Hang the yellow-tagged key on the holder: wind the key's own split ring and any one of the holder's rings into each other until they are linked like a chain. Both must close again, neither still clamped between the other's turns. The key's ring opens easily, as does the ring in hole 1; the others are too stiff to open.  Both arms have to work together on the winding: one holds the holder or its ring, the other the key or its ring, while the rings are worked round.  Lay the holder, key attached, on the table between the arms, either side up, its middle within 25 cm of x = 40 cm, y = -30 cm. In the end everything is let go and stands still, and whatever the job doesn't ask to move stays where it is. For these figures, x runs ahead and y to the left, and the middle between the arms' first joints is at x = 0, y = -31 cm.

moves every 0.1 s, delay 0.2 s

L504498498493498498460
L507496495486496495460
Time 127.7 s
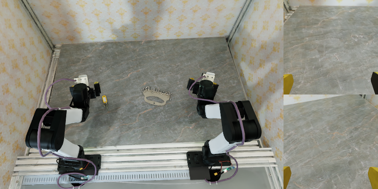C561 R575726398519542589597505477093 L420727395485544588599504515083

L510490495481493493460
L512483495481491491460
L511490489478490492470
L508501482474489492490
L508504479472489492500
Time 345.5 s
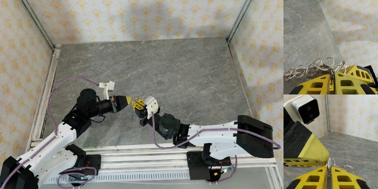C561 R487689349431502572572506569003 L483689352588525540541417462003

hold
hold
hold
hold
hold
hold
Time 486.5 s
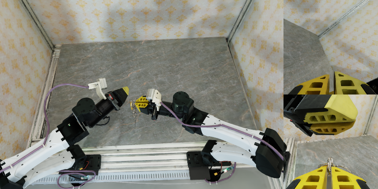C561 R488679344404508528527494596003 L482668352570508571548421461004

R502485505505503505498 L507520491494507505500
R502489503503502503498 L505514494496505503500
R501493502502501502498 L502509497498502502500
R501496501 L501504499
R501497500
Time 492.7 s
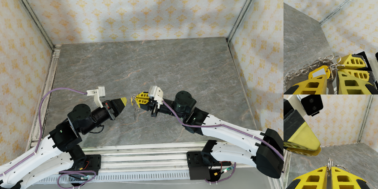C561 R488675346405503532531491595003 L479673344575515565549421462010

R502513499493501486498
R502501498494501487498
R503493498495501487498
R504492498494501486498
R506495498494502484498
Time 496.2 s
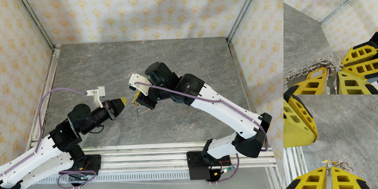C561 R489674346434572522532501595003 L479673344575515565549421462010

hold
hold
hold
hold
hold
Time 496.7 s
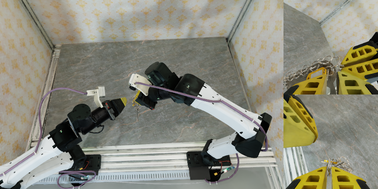C561 R489674346434572522532501595003 L479673344575515565549421462010

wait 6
R499503504 L493498495
R498506507 L486497491
R496512514 L476497485
R494518520 L470501482498500503500
R492526528 L468505481497500505500
R490534531 L468506479496501506500
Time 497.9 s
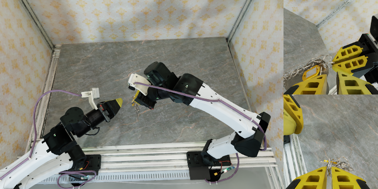C561 R488675348435572523532499595003 L473668340575509566546421460010

R491528522 L479506484496502505500
R490527521498497501498 L486506487496502505500
R489526523499497503498 L490507488497503505500
R489525523499498503498 L490504489498503504500
R489531526498498502498 L491499491499502503500
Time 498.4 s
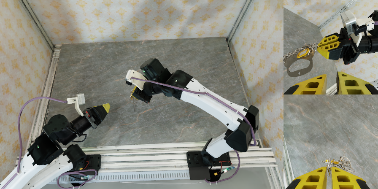C561 R484686360436573524534499594003 L463669335574512566547420462010

R488531528498497502498 L494498491499503503500
R490529527498497502498 L496498492500503503500
R494529529499497502498 L496498493500502502500
R496526530499497503498 L498498494501502502500
R497517522500497504498 L499497495501502502500
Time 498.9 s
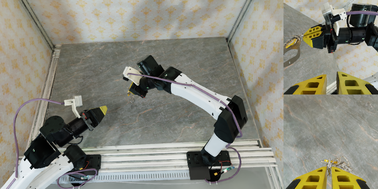C561 R481698372437574523534500594003 L461669333574513566548420463010

R505516519499497504498 L499497496
R511513516500497504498 L498497496
R523516515499497503498 L499498496
R533523512498497502498 L500499497
R539526504497497501498
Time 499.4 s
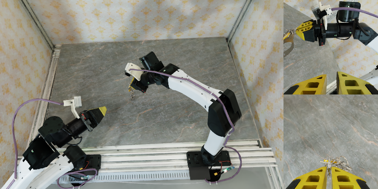C561 R484701381435572525535498594003 L461668332574514565548421462010

R541523498497496501498
R539516493498496502498
R537508491500495504498
R535507490501495505498
R533510490501495505498
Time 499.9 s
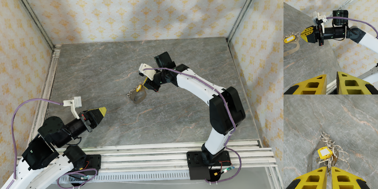C561 R502713385438575523536500593003 L461669332574514565549421462010

R531517489500495504498
R529521489500495504498
R526524489500496505498
R523524489500496505498
R520524490500496505498
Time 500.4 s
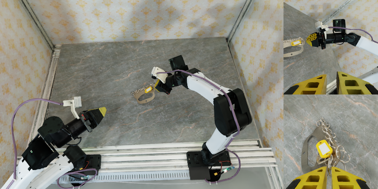C561 R515722385438575523535501594003 L461669332575514565549421462010

R517525491500496505498
R514528490500496505498
R512531489498496504498
R507526488497497504498
R505524488496497504498
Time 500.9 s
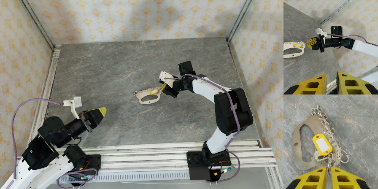C561 R522730386436573525534498594003 L461669332575514565548421462010

R503521488496497504498
R503521487495497504498
R504522485494498503498
R503520484494498503498
R503520485494498503498
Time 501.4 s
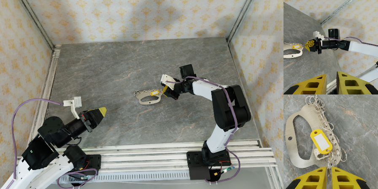C561 R523735387436573526533496594003 L461669332575514565548421462010

R503517485494498504498
R503517484494498504498
R503517483494499504498
R502517483493499503498
R502518483493499503498
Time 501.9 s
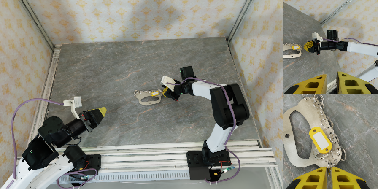C561 R523738387436572526533495594003 L461669332575514565548421462010

R503516483492499503498
R503516482492499503498
R503515481492499502498
R503513482492499502498
R503512482492499503498
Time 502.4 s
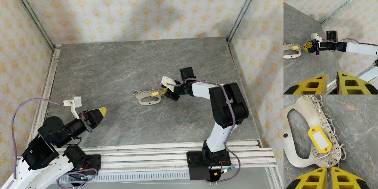C561 R523739387435572526533495594003 L461669332575514565548421462010

R503512482492499503498
R502511484493499502498
R500507489495499502498
R499503494497499501498
R500501496
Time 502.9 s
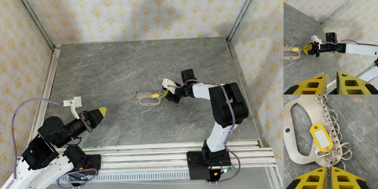C561 R524742384434572523532500595003 L461669332575514565548421462010

R500501497
R501502497
R501501498
R501501498
hold
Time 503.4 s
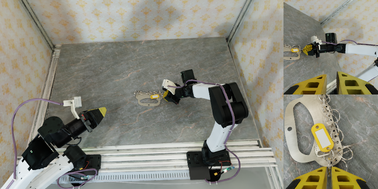C561 R524742383433571521532502595003 L461669332575514565548421462010

hold
hold
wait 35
R500500501500500500514
R500500501500500500514
R500500501500500500510
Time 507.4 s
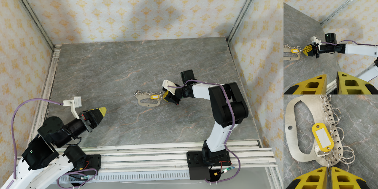C561 R524742382433572521532502595011 L461668332575514565548421462010

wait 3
R503495500
R505490499
R509480497
R511469497
R512454496
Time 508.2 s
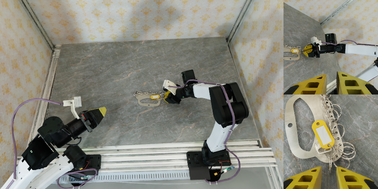C561 R526742382434573520533504594016 L461668332575514565548421462010

R512444497
R512439495501498502500
R512439491500497502500
R506459488498497503500
R499477487496497503500
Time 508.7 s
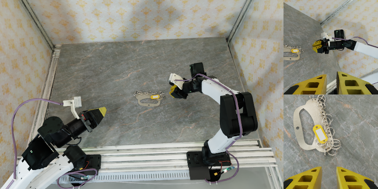C561 R534721383436573525535498594016 L461668332575514565548421462010

R495491488496497503500
R494492493497497503500
R493490497500497504500
R493489499501497504500
R494490500501498504500
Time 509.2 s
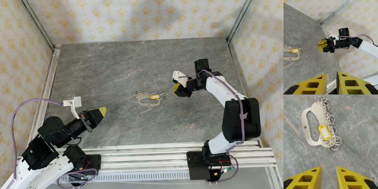C561 R535720380436574521534502594016 L461668332575514565548421462010

R496492501501499503500
R497495500
R498497500
R499498500
hold
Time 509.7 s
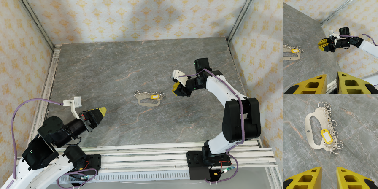C561 R533718380433571521532502595016 L461668332575514565548421462010

hold
hold
hold
hold
hold
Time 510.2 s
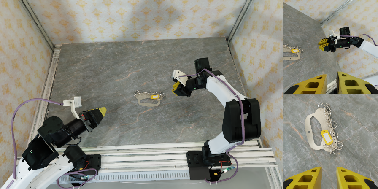C561 R533717380433571521532502595016 L461668332575514565548421462010

hold
hold
hold
hold
hold
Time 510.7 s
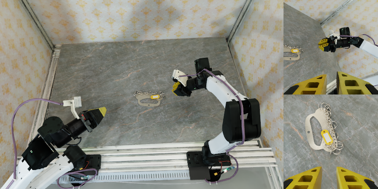C561 R533717380433571521532502595016 L461668332575514565548421462010

hold
hold
hold
hold
hold
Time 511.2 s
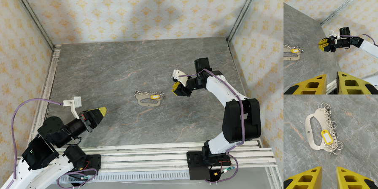C561 R533717380433571521532502595016 L461668332575514565548421462010

done
